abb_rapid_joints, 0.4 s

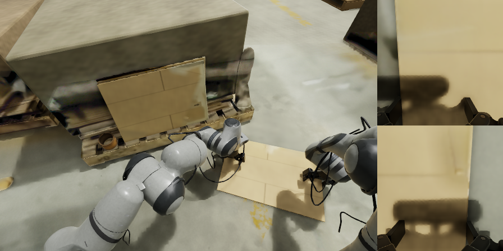R joints -4 23 -17 -139 35 156 -37, 435 -559 4, 3 10 -99, -27 -96 -10, 88. L joints -44 59 2 -69 -8 130 -23, 549 -144 4, -3 -10 -100, -26 -96 10, 88. Camera -15 7 1012, 64 9 -76, 5 -100 -7
T_ROB_R: MoveAbsJ [-3.8,22.6,-16.5,-139.2,34.6,156.5,-36.7], vmax, fine, tool0;
T_ROB_R: g_MoveTo 88.2;
T_ROB_L: MoveAbsJ [-44.1,59.2,1.9,-68.8,-8.0,129.6,-23.5], vmax, fine, tool0;
T_ROB_L: g_MoveTo 88.2;

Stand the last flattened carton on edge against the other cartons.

T_ROB_R: MoveAbsJ [-8.3,12.7,-14.1,-140.6,39.3,146.1,-43.8], vmax, fine, tool0;
T_ROB_L: MoveAbsJ [-36.2,45.6,-4.8,-86.9,-16.2,139.7,-13.9], vmax, fine, tool0;
T_ROB_L: g_MoveTo 87.9;
